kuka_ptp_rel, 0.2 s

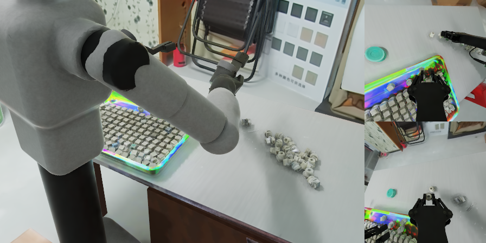R joints 43 18 -54 -65 74 34 -19, 613 -33 92, 61 40 -68, 26 -92 -31, 19. L joints -26 36 45 -101 -96 42 45, 471 81 105, 47 -36 -81, -18 -93 31, 25. Camera -366 -699 777, 62 55 -56, 66 -75 0

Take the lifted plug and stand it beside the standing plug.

R: PTP_REL {A1 0.98, A2 -1.00, A3 -2.01, A4 0.48, A5 -1.92, A6 0.63, A7 -1.97}
R: GRIP(5.4)
L: PTP_REL {A1 -0.90, A2 -1.45, A3 2.03, A4 -0.27, A5 0.92, A6 0.77, A7 4.53}
L: GRIP(23.7)
